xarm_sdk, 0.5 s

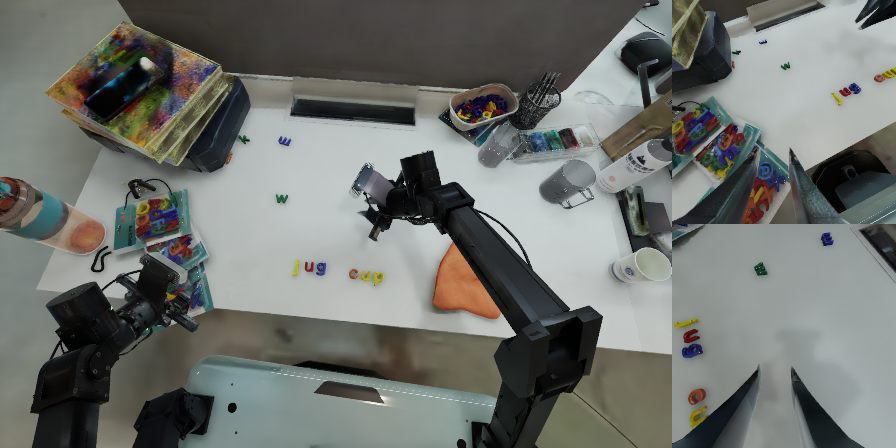R 455 -26 80, 23 60 -77, 93 -38 -1, 32. L 250 316 131, 70 -27 -66, -44 -89 -11, 32. Camera 157 11 739, 36 4 -93, 8 -100 -1
right.set_servo_cartesian([455.5, -26.1, 80.2, -179.2, -39.9, 67.3])
right.set_gripper_position(307)
left.set_servo_cartesian([250.0, 316.1, 130.7, -170.6, -48.0, -33.5])
left.set_gripper_position(306)

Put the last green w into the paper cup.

right.set_servo_cartesian([483.1, 126.0, 50.9, -180.3, -52.2, 71.3])
right.set_gripper_position(356)
left.set_servo_cartesian([249.8, 316.3, 130.7, -170.7, -48.0, -33.4])
left.set_gripper_position(302)
